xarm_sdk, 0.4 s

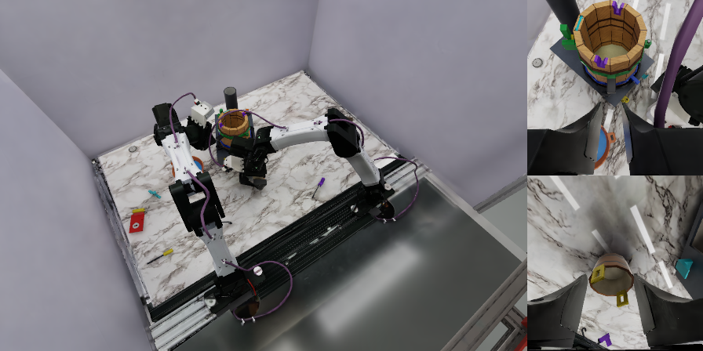R 298 35 32, 12 21 -97, 89 -45 1, 68. L 448 134 201, 26 -83 -49, -95 -30 1, 28. Camera -183 311 940, 45 -29 -85, -54 -84 0
right.set_servo_cartesian([297.9, 34.7, 31.9, 179.2, -13.8, 63.2])
right.set_gripper_position(694)
left.set_servo_cartesian([448.3, 134.0, 201.0, 178.6, -60.7, -71.1])
left.set_gripper_position(285)

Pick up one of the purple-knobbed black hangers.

right.set_servo_cartesian([292.4, 25.0, 86.7, 178.9, -14.9, 63.4])
right.set_gripper_position(696)
left.set_servo_cartesian([448.2, 133.8, 201.0, 178.6, -60.7, -71.1])
left.set_gripper_position(293)
